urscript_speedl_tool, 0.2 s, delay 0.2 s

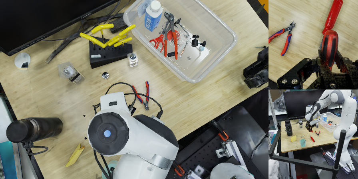R -39 626 -22, 2 100 2, -57 2 -82, 30. Camera 746, 0 99 16, 100 0 0

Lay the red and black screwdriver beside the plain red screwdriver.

speedl(in_tool([0.084, -0.051, 0.081, -0.01, 0.01, 0.25]), a=5)
rq_move(255)
